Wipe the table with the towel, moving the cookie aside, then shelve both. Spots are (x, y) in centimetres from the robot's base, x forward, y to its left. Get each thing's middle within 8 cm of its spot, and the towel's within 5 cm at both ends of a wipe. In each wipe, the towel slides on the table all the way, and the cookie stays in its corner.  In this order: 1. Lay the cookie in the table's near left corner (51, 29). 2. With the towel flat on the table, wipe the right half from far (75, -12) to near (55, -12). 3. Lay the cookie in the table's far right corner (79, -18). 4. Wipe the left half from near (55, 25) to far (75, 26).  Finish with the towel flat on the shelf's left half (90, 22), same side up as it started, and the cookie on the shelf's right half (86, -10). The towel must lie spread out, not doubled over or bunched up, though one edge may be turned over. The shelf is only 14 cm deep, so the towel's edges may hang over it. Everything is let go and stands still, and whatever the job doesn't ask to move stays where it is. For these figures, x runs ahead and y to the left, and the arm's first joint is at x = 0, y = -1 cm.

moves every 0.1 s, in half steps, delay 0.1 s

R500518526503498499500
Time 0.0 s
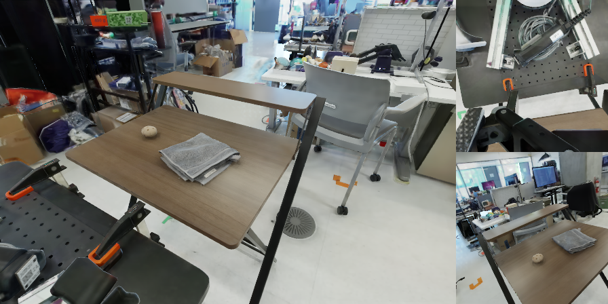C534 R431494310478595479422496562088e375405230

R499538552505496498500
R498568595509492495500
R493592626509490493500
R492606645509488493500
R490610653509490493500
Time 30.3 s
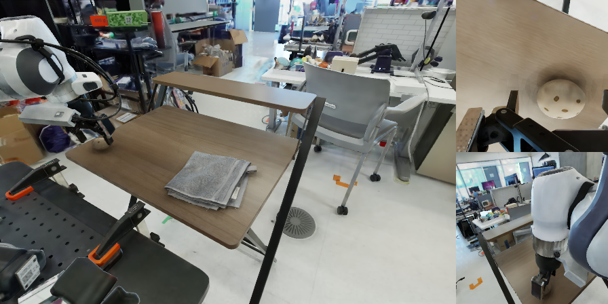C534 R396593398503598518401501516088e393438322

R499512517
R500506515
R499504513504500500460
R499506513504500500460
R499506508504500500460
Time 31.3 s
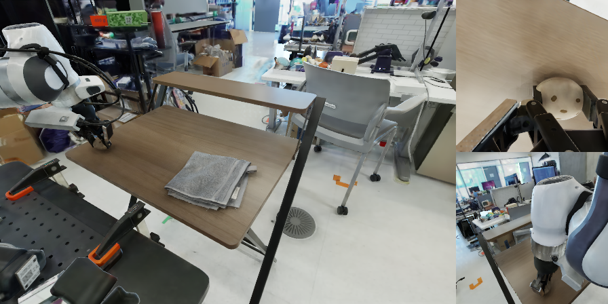C534 R397595401503598520401500515044e393441324

R498498499500500500460
R499500497500500500460
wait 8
R507468499500504500490
R514438497500508500490
R539408495500514500490
R559384489500518500490
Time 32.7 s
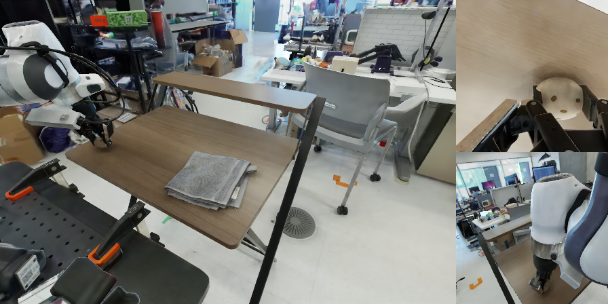C534 R398593402504598522401500517044e393440323

R596398479498520499490
R626422472497522501490
R651454468496522500490
R665478467496522500490
R667490472497520501490
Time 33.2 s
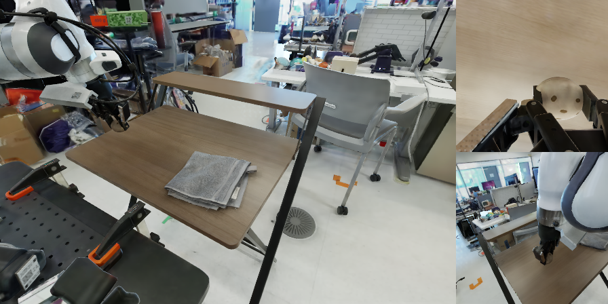C534 R422579401509597523405501531044e401431316

R662494479497520503490
R660496489498518504490
R658500497498518504490
R659504500498518504490
R660508502500518504490
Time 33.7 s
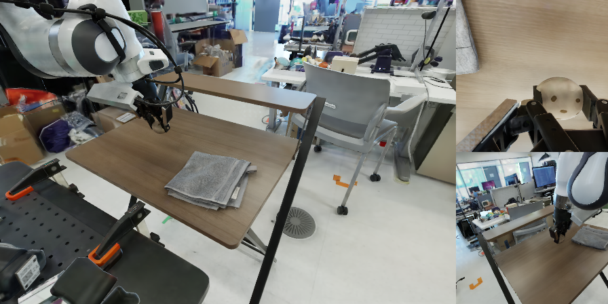C534 R452578396513597522410502543044e414432313

R660510504500518504490
R661510505501518503490
R663510506501518503490
R664510508501518503490
R666510509500518504490
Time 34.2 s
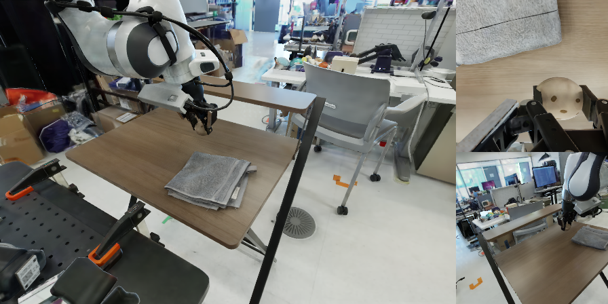C534 R483578394517596521416502555044e428439311

R669510508502518505490
R666512509502518505490
R664514510503518503490
R641538518503514503490
R618562525502508505490
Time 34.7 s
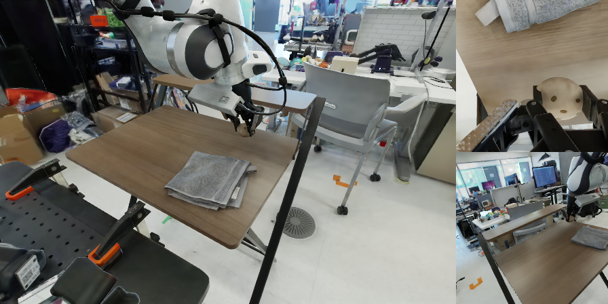C534 R513579392520596520424502565044e439450309

R588578529502504505490
R566582533
R548570530
R536556527
R527532518
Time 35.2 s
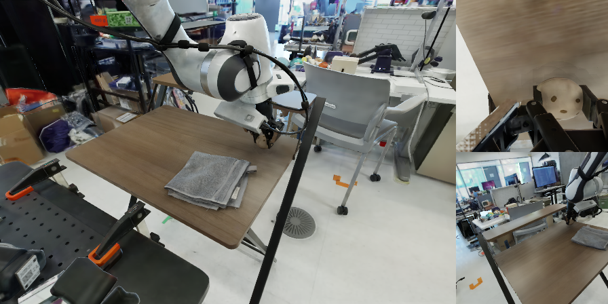C534 R525592395520596520425502567044e445467311

R523512512
R519500506
R515496500
R512496497500500504531
R511498496500500504531
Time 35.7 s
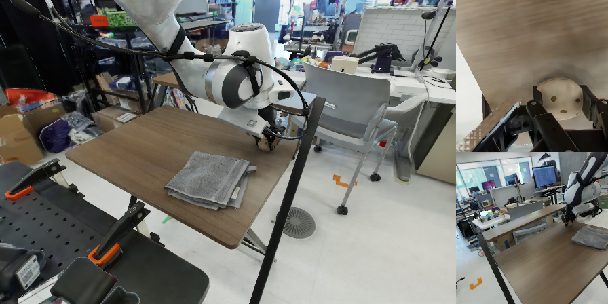C534 R527595398520596520425501567044e446473312

R511498496500500504531
R508500497499500502523
R504500500499500502515
R499500502500500500506
R497500503
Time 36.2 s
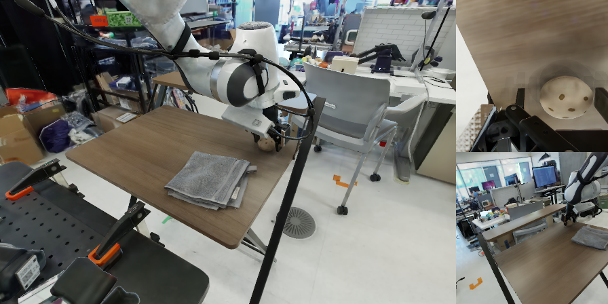C534 R529595397518596520425500567075e447474310

hold
hold
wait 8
R497472492
R493444486
R479416473
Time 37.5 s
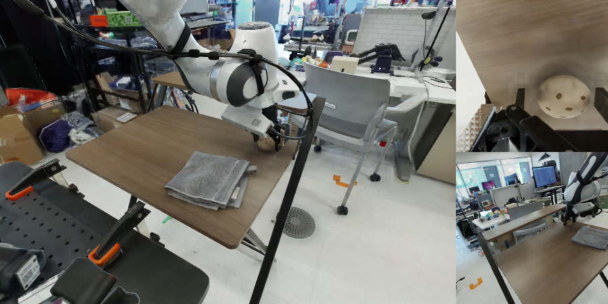C534 R529594398518596521425500567075e447471310

R465394461
R432406440500492500500
R403426423503486499500
R368454403503482497500
R345470391505478498500
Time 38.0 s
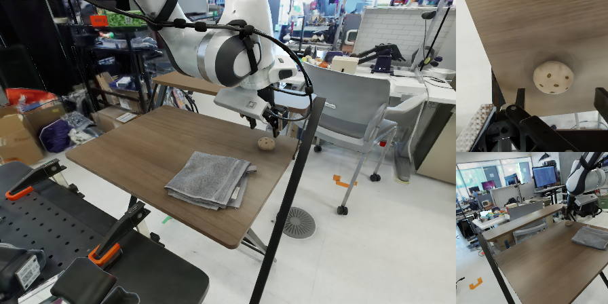C534 R522580392521595525423500563075e444455307

R332476385507476499500
R328476384508474497500
R331476383508472497465
R334478386507472494465
R338482390509472495468
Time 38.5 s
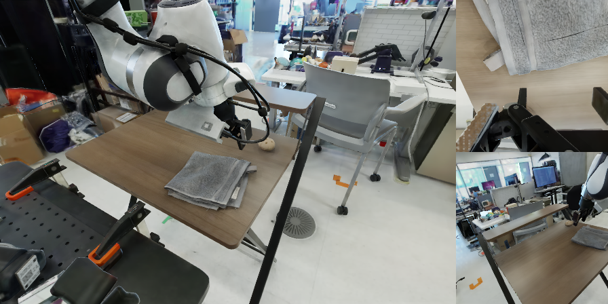C534 R497581377520593532415499553066e441439300

R344486397509472495478
R367486414509476495487
R391486431506480496500
R431482457503486497500
R460480481503490499500
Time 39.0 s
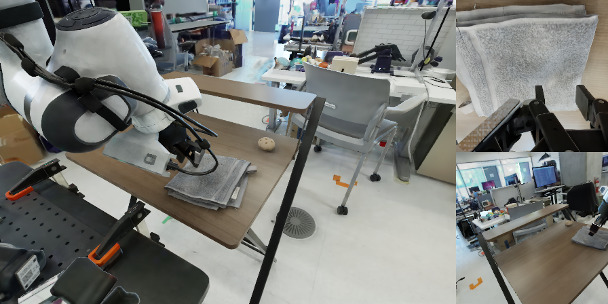C534 R473582361518591538409500542039e440433295

R483478495503494499500
R492478503
R494482504
R492484503
R493486501
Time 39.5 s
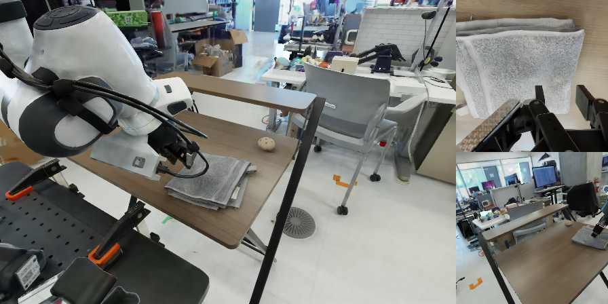C534 R471581359517590539408500540039e439432294

R496490498
R499494497
hold
hold
hold
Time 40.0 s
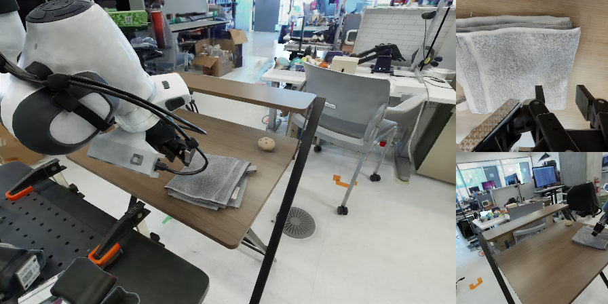C534 R470579359517590540408500539039e439431293

R499504502
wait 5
R512518518
R524530535
R533544545500498500500
R536556548
R525562537
R517564525
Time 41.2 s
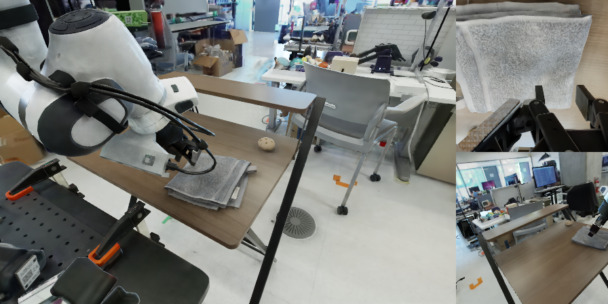C534 R474583364517590541408500538039e442435295

R509556515
R508546508
R508538506
R509532504
R509524504499500497460
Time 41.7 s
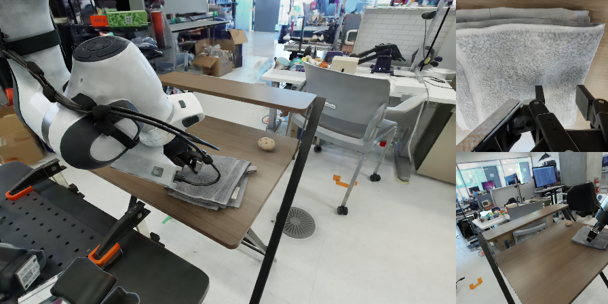C534 R473590364515590540407499538039e445441297

R508518506499500497460
R508512506500500496464
R508510508502500496473
R508510506501500498482
R507510505501500498483
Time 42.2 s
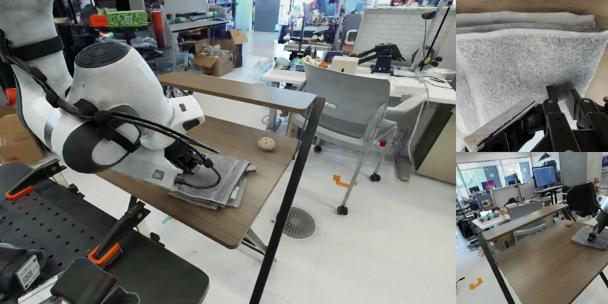C534 R474592364516590540407499538017e445442298

R507510505501500498483
R505508504
R503506503
R502506501
R501506498
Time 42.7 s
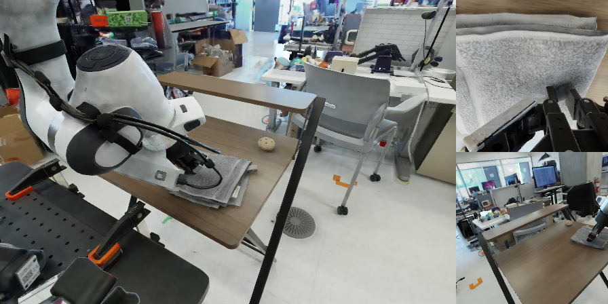C534 R475592365517590541407500537017e445443299

R499506497
R499504497
R499504497
R499504497
R499504497
R499504497
R499504497
R499504497
R499504497
R499504497
R499504497
R499504497
R499504497
R499504497
R499504497
R499504497
R499504497
R499504497
R499504497
R499504497
R473496508499498502490
R447488521499496502490
R406488540497492501490
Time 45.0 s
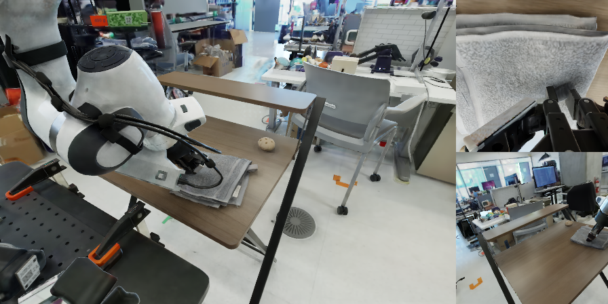C534 R474592366517590541407500537016e444443300

R369490554497488501490
R347490560497488501490
R340490557497488501490
R342490551497490501490
R349490546496490500490
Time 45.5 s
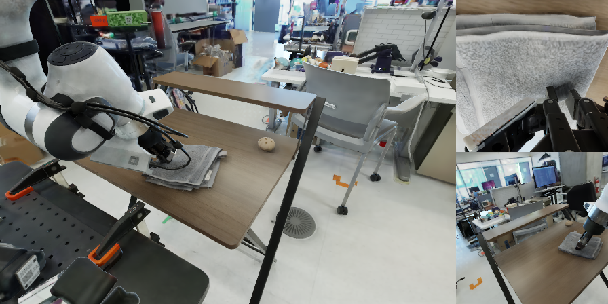C534 R452592379512589543404500527016e433443310

R354490545496490500490
R356490546496490500490
R357488549497490501490
R359490552497492501490
R362490556497492501490
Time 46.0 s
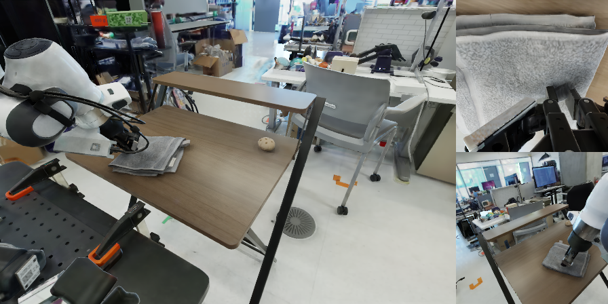C534 R423592390508589544402500517016e415443320

R364490561496492500490
R373490562497492501490
R379490563497492501490
R421492566497500501490
R462492573497506501490
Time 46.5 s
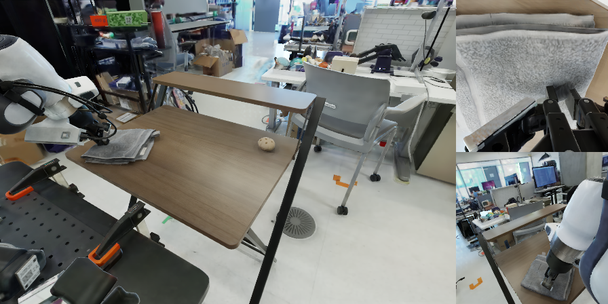C534 R396592403504589544400501508016e396445326

R513492591497516501490
R546492605497522501490
R564494617498526504490
R567494623498526504490
R561498625500526504490
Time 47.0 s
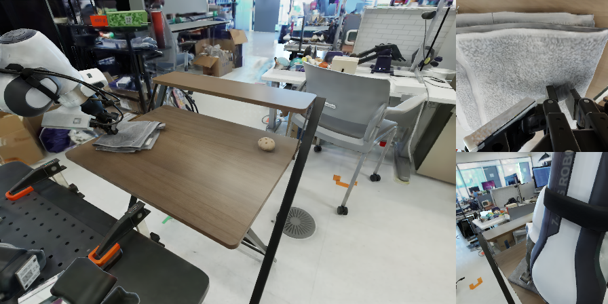C534 R402591418509590543401502516016e388449328

R558500628500526504490
R553500628500528504490
R553502630502528505490
R546502616502524505490
R539504602502522505490
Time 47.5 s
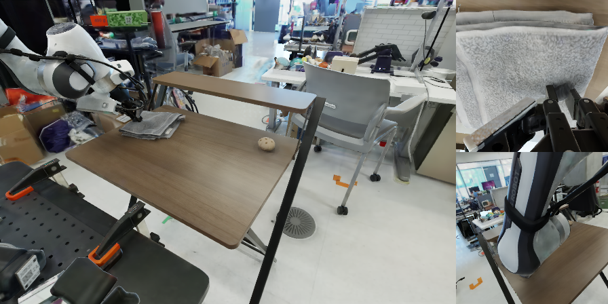C534 R415590440516590541404503529016e384460332

R522504569501516507490
R508504543501512507490
R498502521500508509490
R494498508499508508490
R495496502499508508490
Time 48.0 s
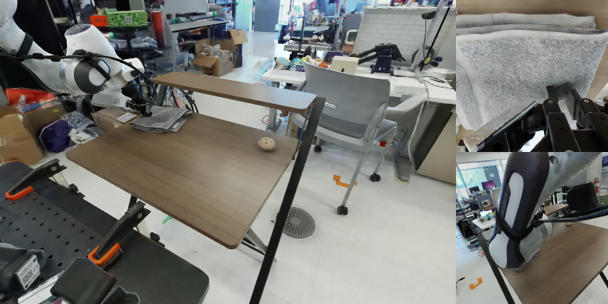C534 R419592451518589541406504534016e384471334

R496494498499508508490
R496494498499506508490
R497494497498504506490
R499496497
R500496496
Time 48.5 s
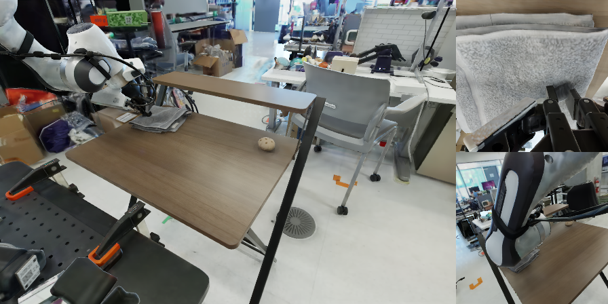C534 R419592451517590540407501537016e384471334

R500496496
R500496496
R500496496
R500496496
R500496496
R502498496
R502498494
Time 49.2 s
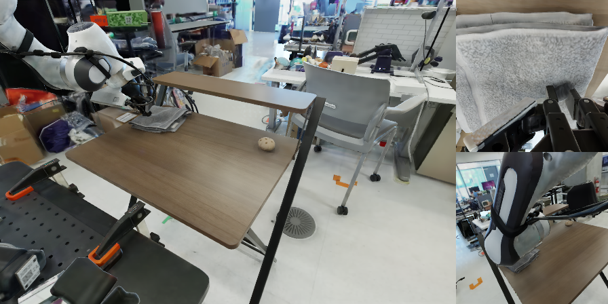C534 R419591451516590540407500537016e384471334

R502500494
R500500496
hold
hold
hold
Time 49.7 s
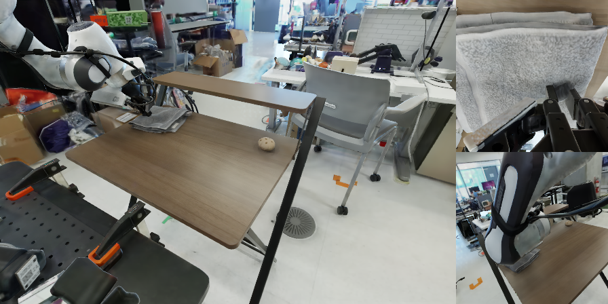C534 R419591451516590540407500538016e384470334

hold
hold
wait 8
R511472490
R521446476
R536404457
